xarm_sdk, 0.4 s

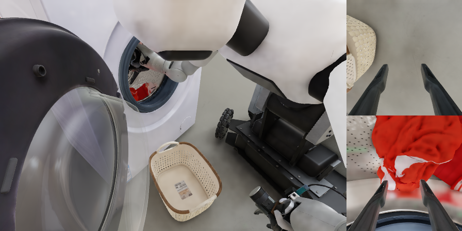R 207 -475 389, 38 -24 -89, -88 -40 -26, 41. L -5 174 196, -4 -31 -95, -32 91 -28, 41. Camera 320 233 738, -34 -71 -62, -90 44 0
right.set_servo_cartesian([207.1, -475.0, 389.4, -163.6, -21.4, -71.7])
right.set_gripper_position(840)
left.set_servo_cartesian([-5.3, 174.0, 195.8, -163.8, -7.8, -162.7])
left.set_gripper_position(837)

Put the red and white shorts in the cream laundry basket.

right.set_servo_cartesian([217.7, -469.4, 382.5, -171.0, -21.6, -54.7])
right.set_gripper_position(847)
left.set_servo_cartesian([-5.5, 174.1, 195.8, -163.8, -7.8, -162.6])
left.set_gripper_position(846)
